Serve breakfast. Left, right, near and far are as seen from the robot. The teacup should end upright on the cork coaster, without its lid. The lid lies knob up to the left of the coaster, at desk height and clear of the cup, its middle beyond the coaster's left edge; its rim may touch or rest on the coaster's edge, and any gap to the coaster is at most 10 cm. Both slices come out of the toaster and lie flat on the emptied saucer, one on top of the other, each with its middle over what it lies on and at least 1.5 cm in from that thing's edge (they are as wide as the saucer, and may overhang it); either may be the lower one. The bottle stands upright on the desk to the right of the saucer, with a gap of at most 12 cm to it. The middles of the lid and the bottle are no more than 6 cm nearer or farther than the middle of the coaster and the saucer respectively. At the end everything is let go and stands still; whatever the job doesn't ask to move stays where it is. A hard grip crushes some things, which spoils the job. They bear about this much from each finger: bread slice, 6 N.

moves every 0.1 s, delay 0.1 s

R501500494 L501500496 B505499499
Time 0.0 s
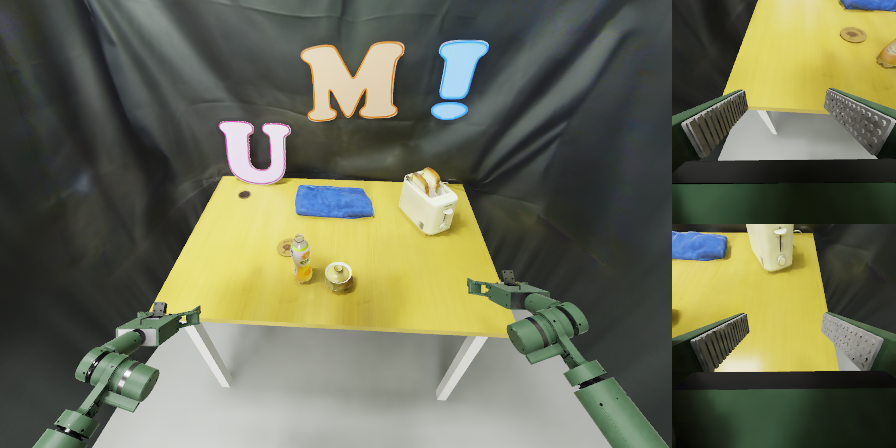C543 R603688389501568573600500498085e609640250 L389700374498567574600500502087e386643234 E500543

R501500488 L502500492 B510499501
R502501486 L502500490 B515499503
R502501486 L502500490 B518498503
R502500486500501500500 L502501490500501500500 B519498504
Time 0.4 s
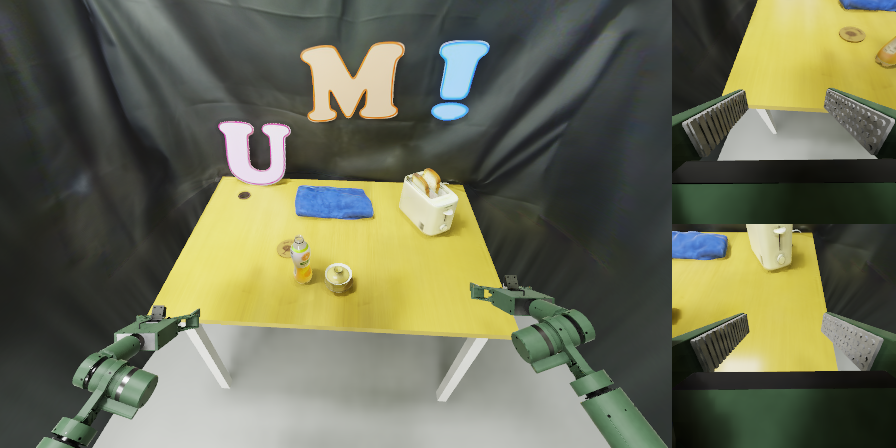C543 R610689384502568574600500498085e615641246 L395700372499567574600500502087e391643232 E500543

R502500486 L502501490 B519497504
R501501486 L501500490 B519498504
R501501486 L501500490 B519497504
R501501486 L502501490500501500500 B520498504
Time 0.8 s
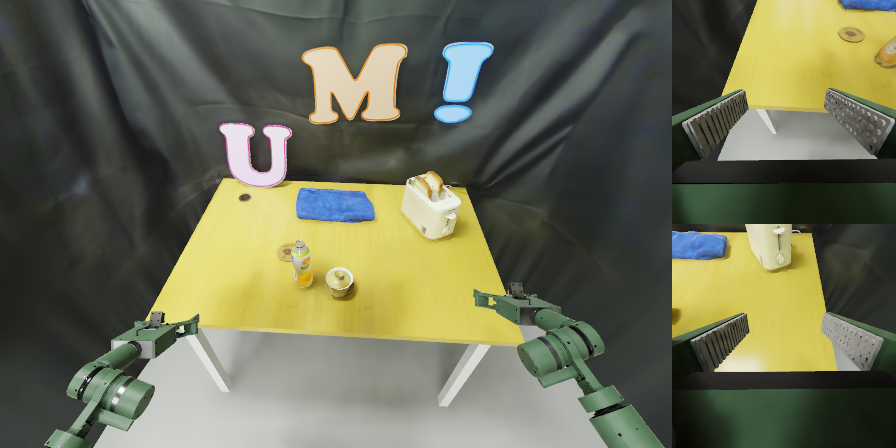C543 R608689380501568574600500498085e613641241 L392700367499567574600500502087e390643227 E500543

R502501486500501500500 L502501491 B520497504
R502500486 L502500491 B520498504
R501500486 L502500490 B520497504
R501501486 L502500490500501500500 B519498504
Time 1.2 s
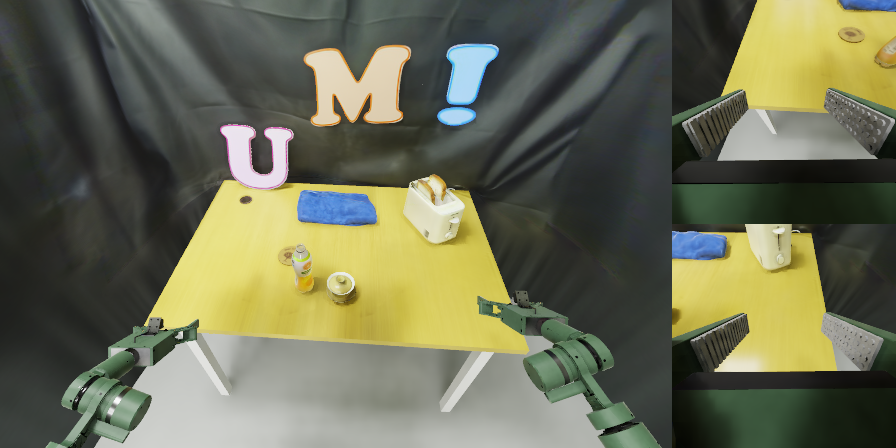C544 R610690374503568574600500496085e613643236 L395702366500567574600500500087e389644226 E500543

R501501486500501500500 L501500490 B519497504
R502500486 L501501490 B519498504
R501500486 L502501490 B519497505
R501501486 L502500490500501500500 B519497504
